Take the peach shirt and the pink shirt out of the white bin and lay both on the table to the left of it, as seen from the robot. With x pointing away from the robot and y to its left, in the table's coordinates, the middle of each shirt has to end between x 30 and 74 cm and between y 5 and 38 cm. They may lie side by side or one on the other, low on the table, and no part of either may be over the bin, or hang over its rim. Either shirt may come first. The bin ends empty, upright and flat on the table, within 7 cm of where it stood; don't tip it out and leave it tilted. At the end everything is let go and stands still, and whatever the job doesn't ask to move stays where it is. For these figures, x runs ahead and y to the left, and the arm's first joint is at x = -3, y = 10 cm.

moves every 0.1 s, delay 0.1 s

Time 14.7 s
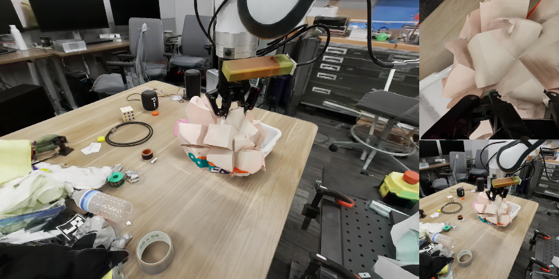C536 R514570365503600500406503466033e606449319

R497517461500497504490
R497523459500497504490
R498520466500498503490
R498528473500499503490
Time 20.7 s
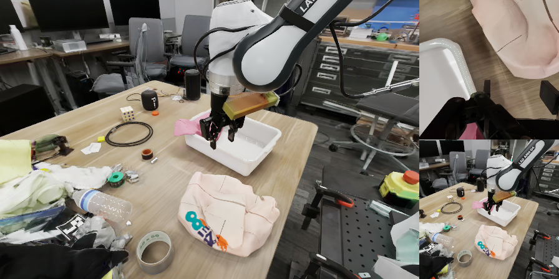C536 R508590376499600503418501443058e594455332

R488502532496494499500
R488502534496493499500
R486502540496492499500
R488502530497493499500
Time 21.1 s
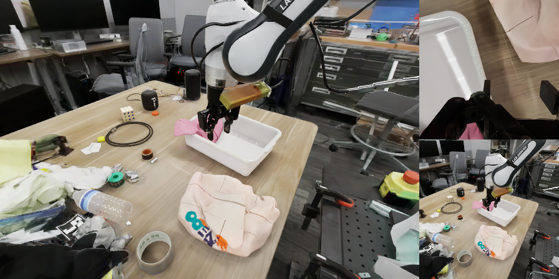C536 R506589387499600503420501439058e592458337

R487502532497493499494
R487503534497492498494
R486502541497491498500
R488502532497493498500
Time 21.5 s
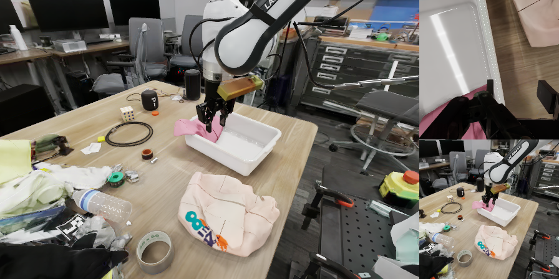C536 R503589398499600502424500435052e589461342

R488503534497493499500
R487503536497492499500
R486502542497491499500
R486502547498491498500
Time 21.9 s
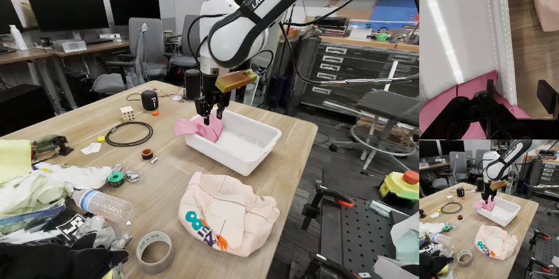C536 R501589409498600502427500432052e587466348

R485502549498491498500
R484503549497491499500
R485504534497492499500
R486505532497492499495
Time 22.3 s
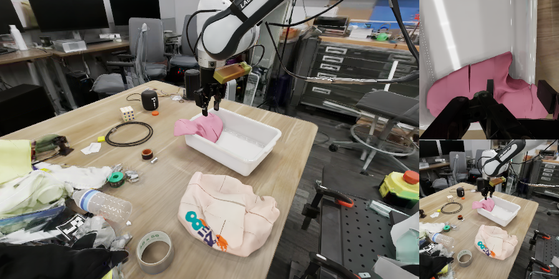C536 R499588423499600502431501428052e584472354

R486504529497492499495
R486503528497493499500
R487503527498493499500
R489503522498494499500
